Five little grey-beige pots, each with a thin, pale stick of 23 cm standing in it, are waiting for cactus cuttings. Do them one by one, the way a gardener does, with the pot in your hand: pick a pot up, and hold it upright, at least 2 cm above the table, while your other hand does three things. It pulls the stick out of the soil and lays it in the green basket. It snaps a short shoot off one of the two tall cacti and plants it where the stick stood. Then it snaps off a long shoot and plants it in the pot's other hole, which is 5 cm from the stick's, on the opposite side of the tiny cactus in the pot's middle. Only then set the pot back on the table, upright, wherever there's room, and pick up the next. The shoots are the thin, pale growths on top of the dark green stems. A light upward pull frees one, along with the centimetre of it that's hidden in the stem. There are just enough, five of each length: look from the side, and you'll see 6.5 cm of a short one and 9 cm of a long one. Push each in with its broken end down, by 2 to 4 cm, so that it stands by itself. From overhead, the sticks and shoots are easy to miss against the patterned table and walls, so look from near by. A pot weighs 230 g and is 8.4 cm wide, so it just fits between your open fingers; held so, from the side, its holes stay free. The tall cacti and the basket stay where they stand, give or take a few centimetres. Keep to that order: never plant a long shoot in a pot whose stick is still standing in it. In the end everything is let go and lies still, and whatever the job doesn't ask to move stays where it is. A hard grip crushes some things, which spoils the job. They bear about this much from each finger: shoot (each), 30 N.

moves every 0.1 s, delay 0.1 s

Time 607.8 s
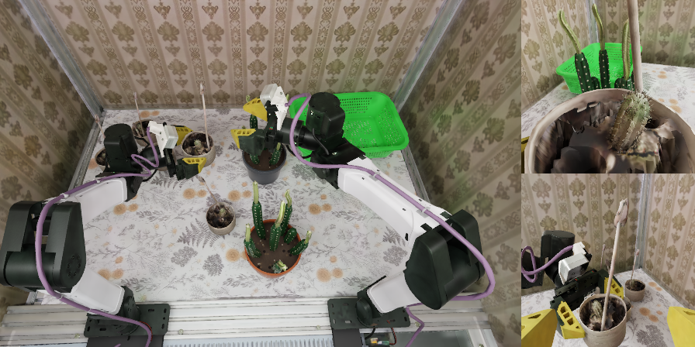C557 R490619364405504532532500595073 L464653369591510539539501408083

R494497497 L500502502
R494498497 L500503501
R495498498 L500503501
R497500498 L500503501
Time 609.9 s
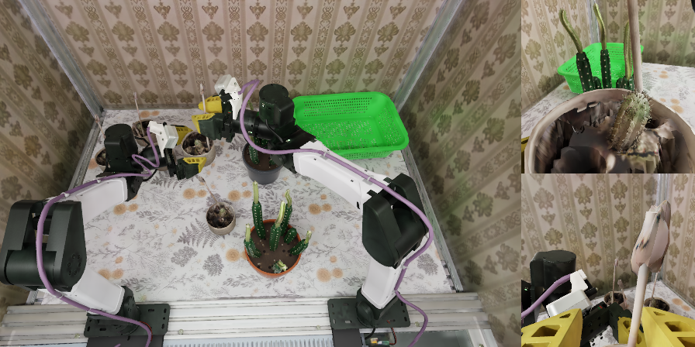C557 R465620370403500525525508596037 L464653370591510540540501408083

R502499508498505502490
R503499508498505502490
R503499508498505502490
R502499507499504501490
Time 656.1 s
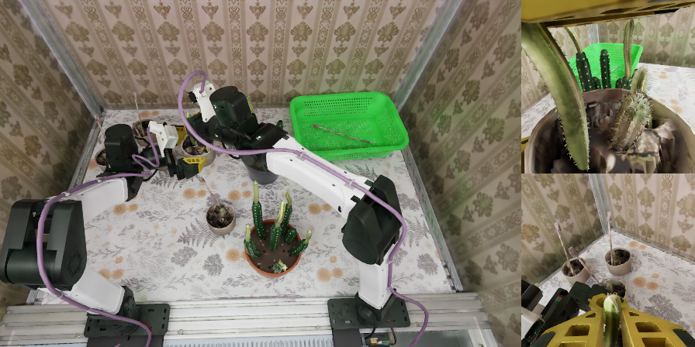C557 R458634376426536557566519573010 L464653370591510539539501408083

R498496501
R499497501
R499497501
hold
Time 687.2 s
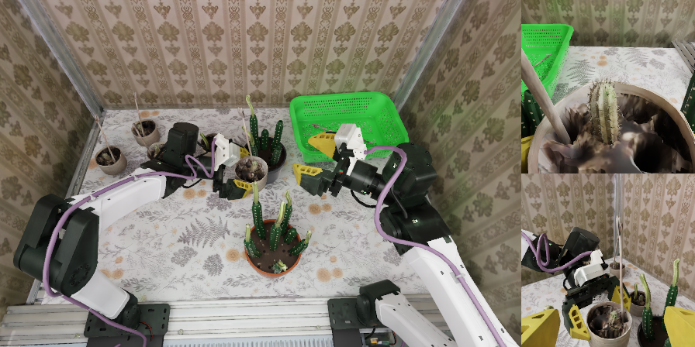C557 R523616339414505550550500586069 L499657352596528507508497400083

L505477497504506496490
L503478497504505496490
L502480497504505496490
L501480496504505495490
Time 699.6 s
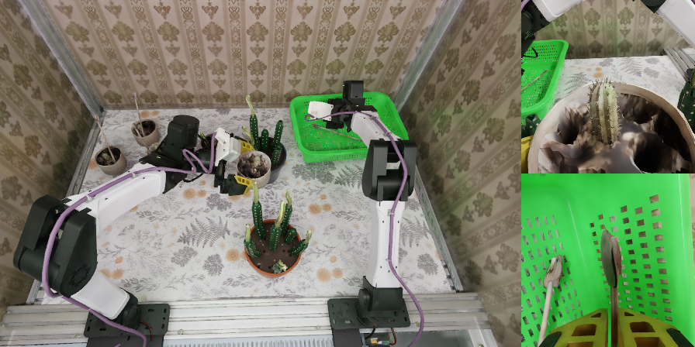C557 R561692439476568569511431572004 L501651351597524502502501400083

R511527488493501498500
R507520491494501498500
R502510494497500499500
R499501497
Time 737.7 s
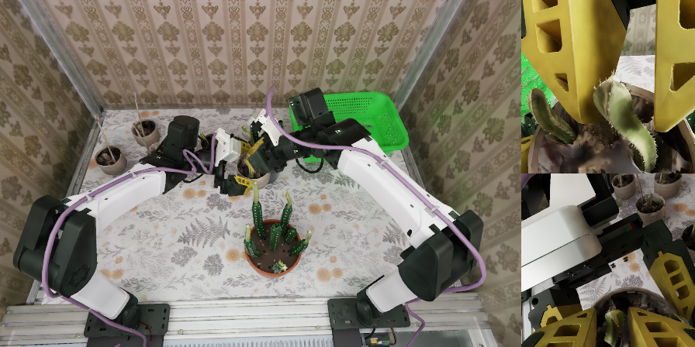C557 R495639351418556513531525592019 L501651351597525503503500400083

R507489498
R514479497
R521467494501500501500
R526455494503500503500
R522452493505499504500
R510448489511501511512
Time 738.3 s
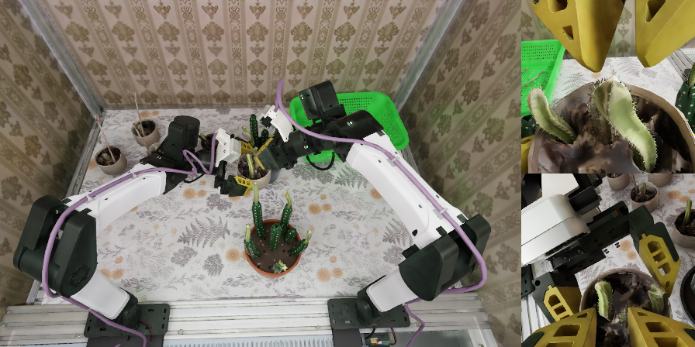C557 R501637351421560512535528589019 L501651350597524502502500400083

R500449486516503517512
R493453485519505521516 L494512506500491500490
R487453493523508524511 L488523511500483500490
R482453501526510524515 L482534515499476500490
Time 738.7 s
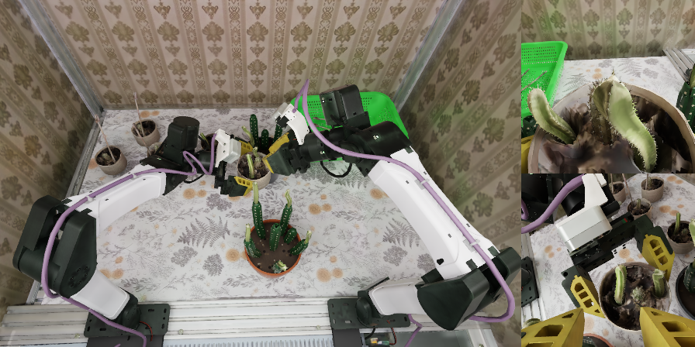C557 R506628345418552522539524589038 L500652350597524504503501400083

R481452506528512524510 L479533523500471500490
R483447508530514523515 L478528529502468499490
R485443507531516523510 L477523532504466498490
R488440506532517522514 L476521533506466498490
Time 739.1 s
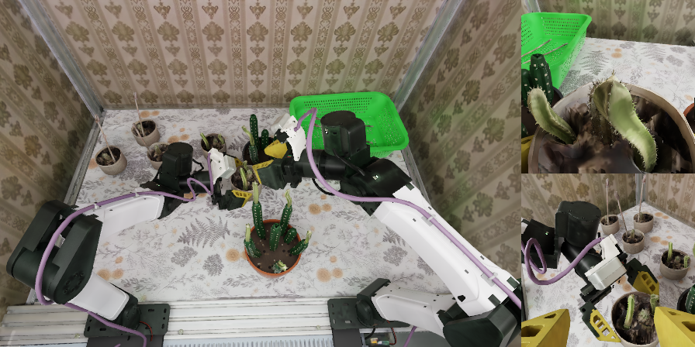C557 R501626341415537537544515588057 L495667351593527523525496403083

R491439505532518522510 L476520533506465498490
R496445508526514519505 L476522533506465498490
R501450509520511516500 L475527533504465498490
R504455509515507514500 L475533531503465498490
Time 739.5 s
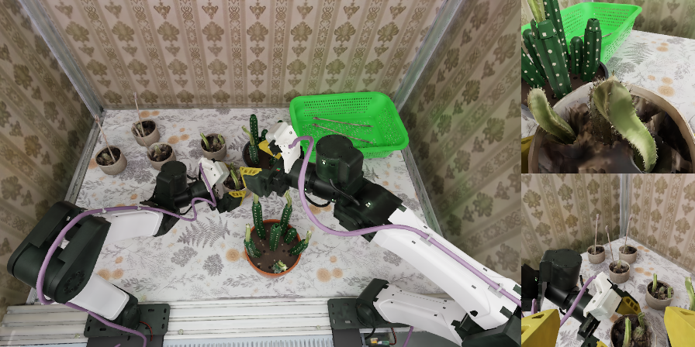C557 R498621340417520552553503585069 L488675357583526550552499414083

R503460505512504512500 L474535528502465498490
R501464501511502511500 L473532527503465498490
R500466500510501511500 L474524526505467498490
R500468499509500510500 L476516523506472497490
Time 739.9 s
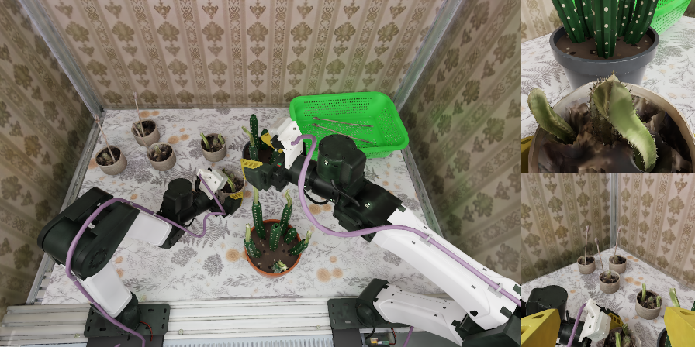C557 R498618343419515557557500582069 L482688361566529569573498431083

R499474499508500508500 L479512519506477497490
R498481499506499506500 L482510514505482497490
R498487499504499504500 L485511510504486498490
R499493500502499502500 L487511507503488499490
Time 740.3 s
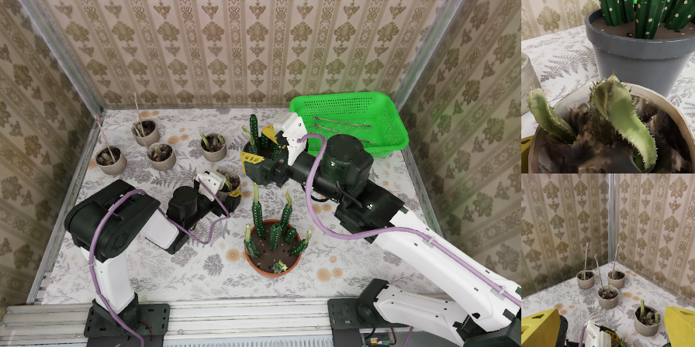C557 R498612343419506558558500582069 L479693365555527579582499443083

R499497500 L489508505503490499490
L491508504502492499490
L491510503502493499490
L492513502502493500490
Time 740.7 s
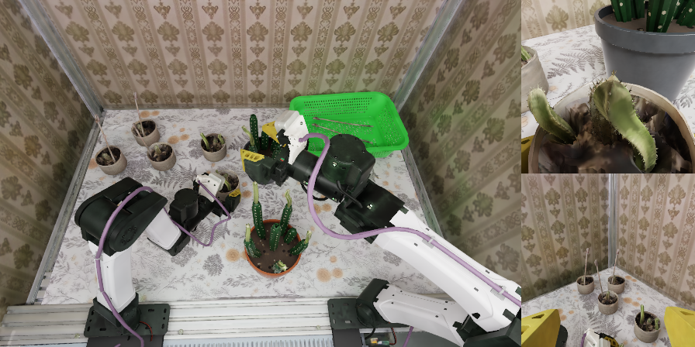C557 R498610343418504558558499582069 L478695366552525581584499446083

L492514502501493500490
L492511502502494500490
L492507503502494500490
L492504503502494500490
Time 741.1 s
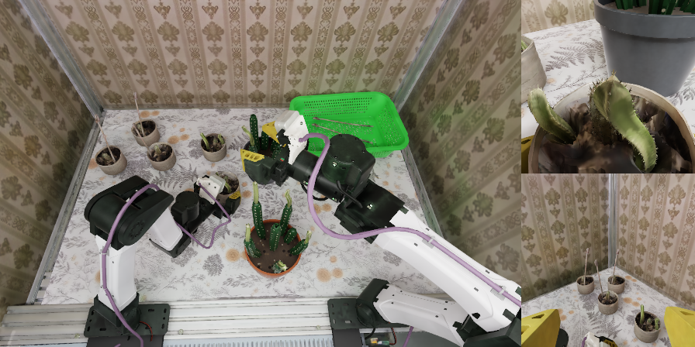C557 R498610343418504558558499582069 L478698366552526582585499447083

L492504503502494500490
L492504503502494500490
L492504503502494500490
L492505503501494500490
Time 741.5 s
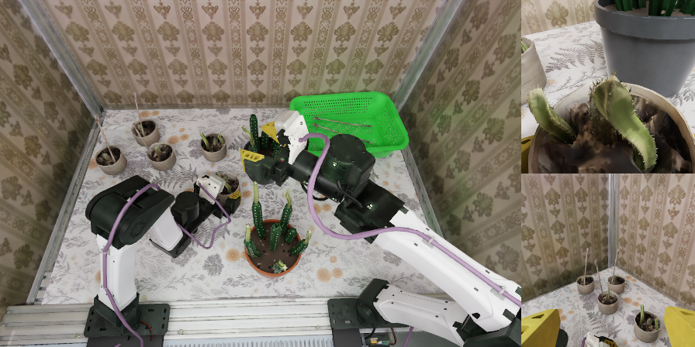C557 R498610343418504558558499582069 L478698366552525582585499447083

L492505502501494500490
L494502501501496500490
L496502500
L498502500
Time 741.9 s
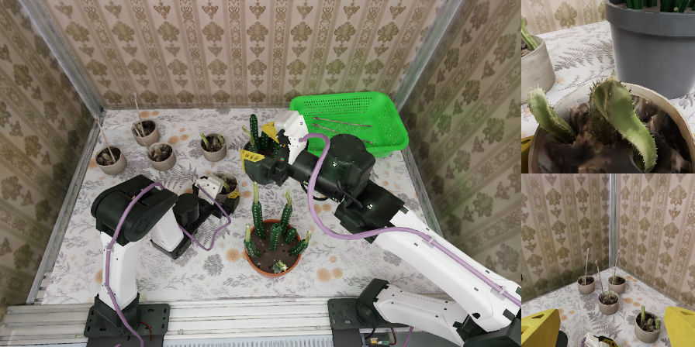C557 R498610342418504557557499582069 L476698367548524584587500450083

L499502499
R500503500 L500502499
R500503500 L501502499
R500502500 L501502499
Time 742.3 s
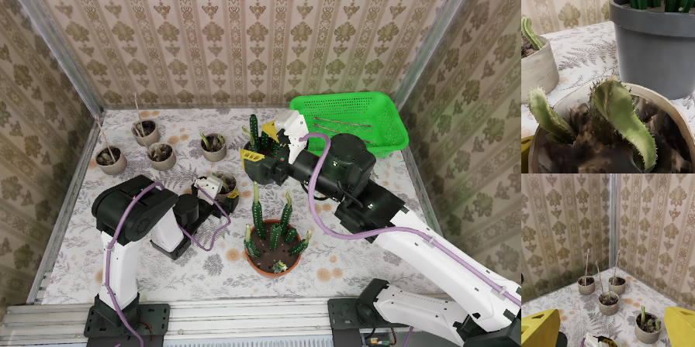C557 R498610342418504557557499582069 L476698367547523585587500452083

L501502499
L501502499
L501502499
L501502499
L501502499
L501502499499500500514
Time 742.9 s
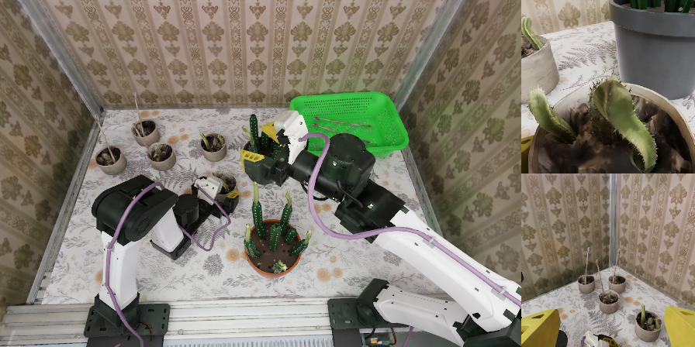C557 R498610342418504557557499582069 L476698367547523585587500452083

L501501499499500500511
L500502499499500500508
L499505500
L498505500
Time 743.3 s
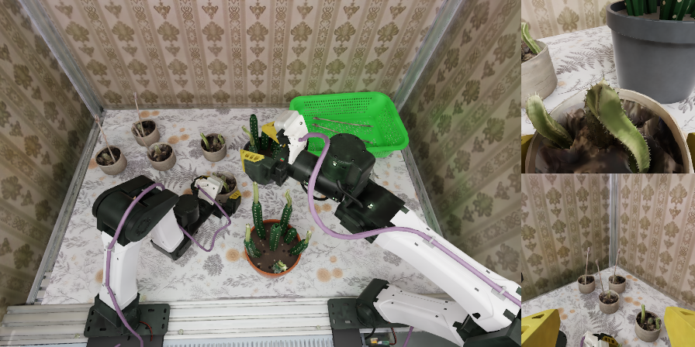C557 R498610342418504557557499582069 L477697367548522585587500451092

L498506500
L492505490496500503500
L486505480494500504500
L481503472492500505500
L481494472494500504500
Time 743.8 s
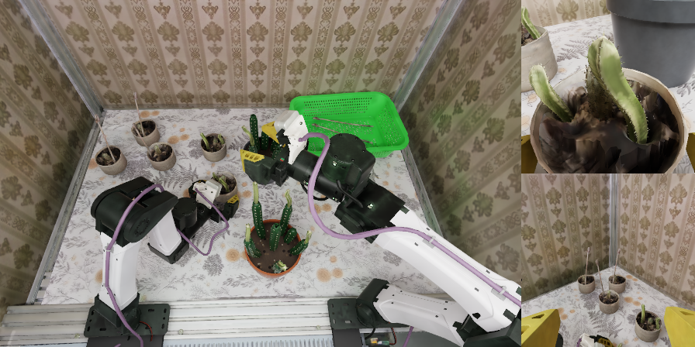C557 R498610342418504557557499582069 L474700362547527584587500451092

L480484472497500502500
L478482470497499502500
L480485474498499502500
L473490488498498502500
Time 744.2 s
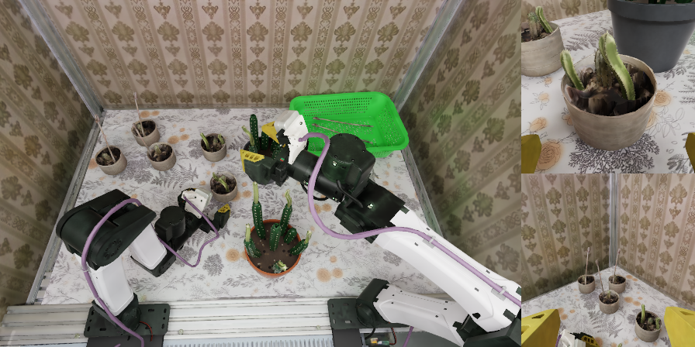C557 R498610342418504557557499582069 L468694353547529583587500451092

L464500501496496502500
L459506506495495503500
L460505506496496502500
L464503505497498501500
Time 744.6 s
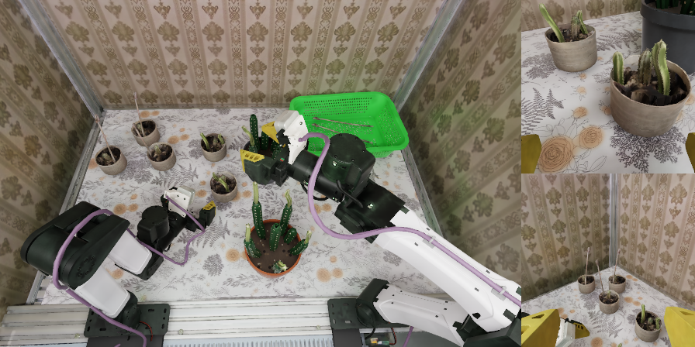C557 R498610342418504557557499582069 L456692353540530587591498459092

L463502507498497500500
L463500507499497500500
L464499506499497499500
L464499506500497499500
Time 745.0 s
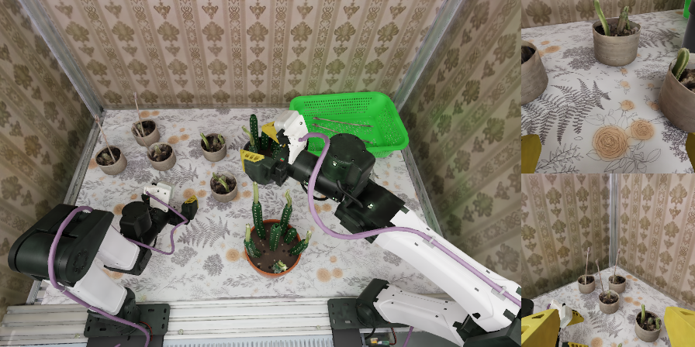C557 R498610342418504557557499582069 L442692357531530590595496468092

L464498507500497499500
L464498508501496499500
L465498510501496499500
L464498512501496500500
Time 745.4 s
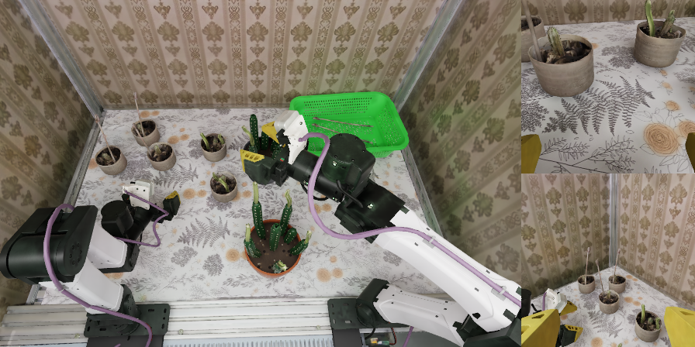C557 R498610342418504557557499582069 L427692359522530593597493479092

L463496514502495500500
L462497514502495500500
L462499513502495501500
L460499513503495501500
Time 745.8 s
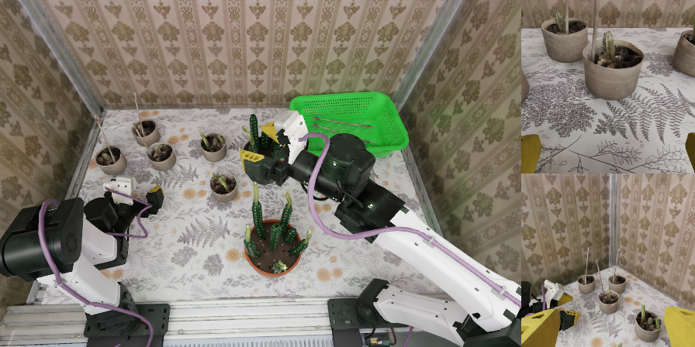C557 R498610342418504557557499582069 L414691362513528595599492489092

L460497513504495502500
L459494514506496503500
L460492514508496504500
L462491514508497505500
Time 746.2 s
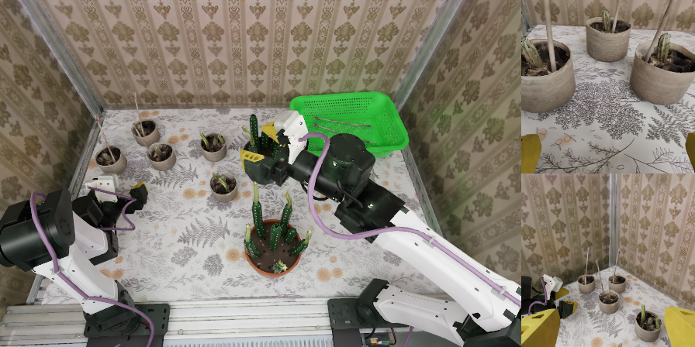C557 R498610342418504557557499582069 L399693365503527596600491500092

L474491511507499505500
L478490510506499505500
L480491508506500505500
L479493508505499504500
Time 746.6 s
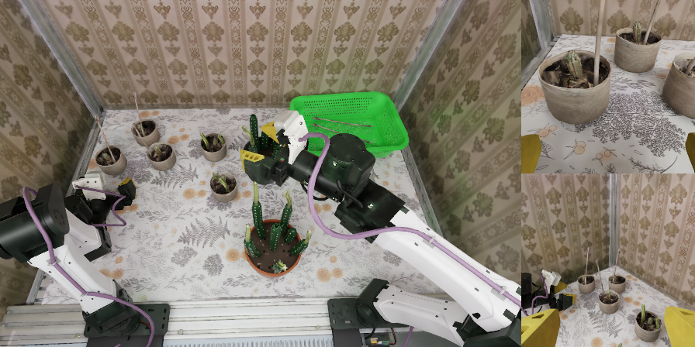C557 R498610342418504557557499582069 L391692367498523597600492504092

L481494507505499504500
L485494506504500504500
L488494506504500504500
L488494505503500504500
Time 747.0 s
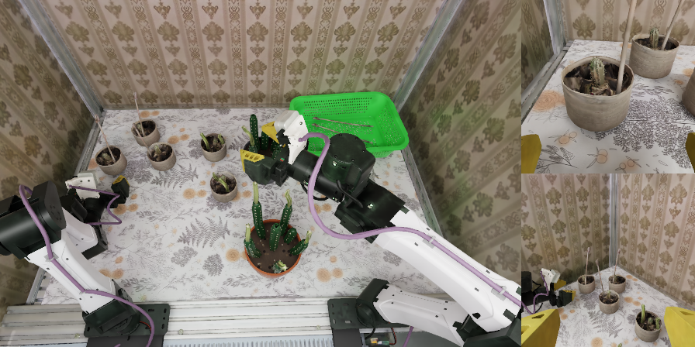C557 R498610342418504557557499582069 L384692368494520598599494508092

L488494505503500503500
L487495505503500503500
L488497504503500503500
L492497504502501503500
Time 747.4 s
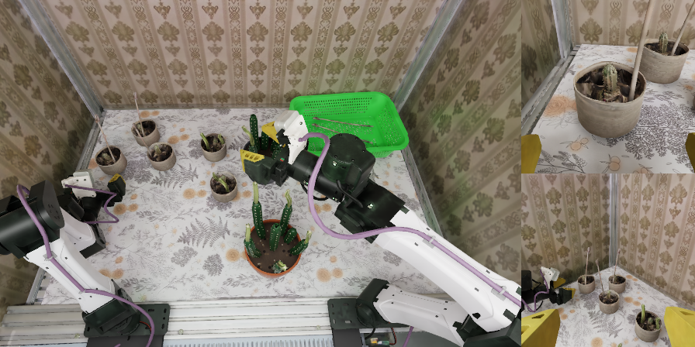C557 R498610342418504557557499582069 L381691369491519598599494510092

L495496503502502503500
L496495503502502503500
L496495502502502503500
L497496502502502503500
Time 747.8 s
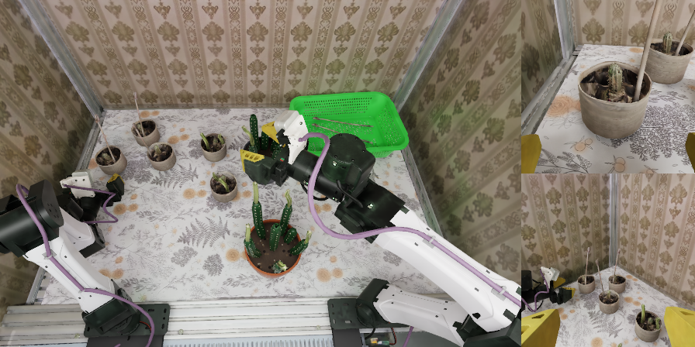C557 R498610342418504557557499582069 L380692369491519598599494510092

L497496502502502503500
L498497502
L499498501
hold
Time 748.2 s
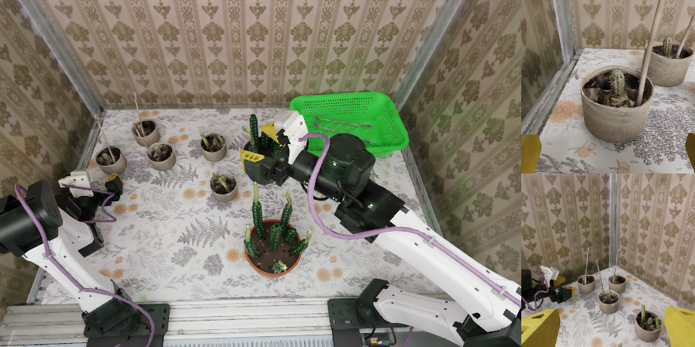C557 R498610342418504557557499582069 L380691370492517598600496509092

hold
hold
hold
L503506512500502499500
L506512524500504499500
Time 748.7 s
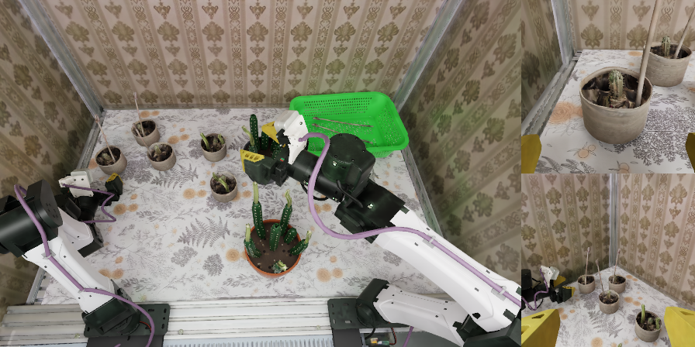C557 R498610342418504557557499582069 L379691370493516598600497508092

L506518532499505499500
L508519533499505499500
L507513521499504499500
L506509519500503500500
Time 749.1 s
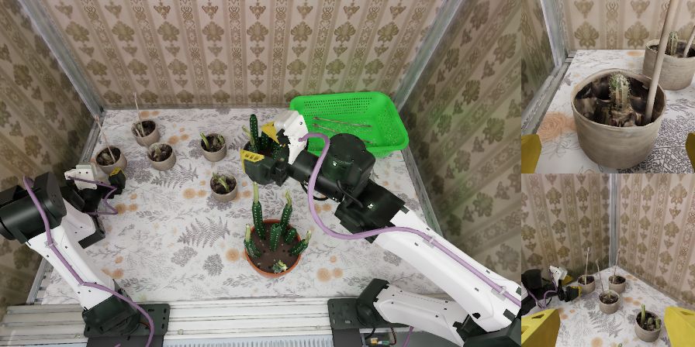C557 R498610342418504557557499582069 L379695378496516599600498504092

L507505518501503500500
L508504519502503500500
L509505517501503500500
L508504514501502500500
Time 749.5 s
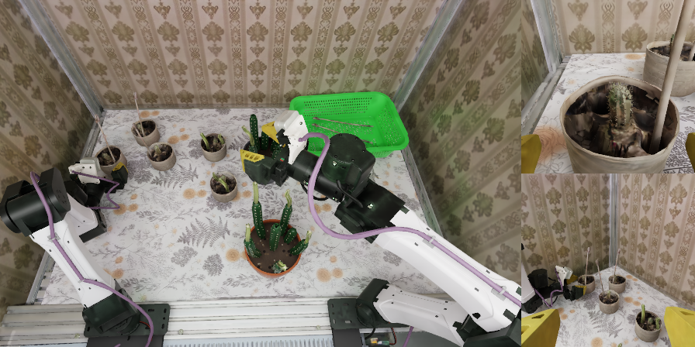C557 R498610342418504557557499582069 L378696384499514599600499501092

L506503513501502500500
L506503512501502500500
L506503511
L507503508501502500500
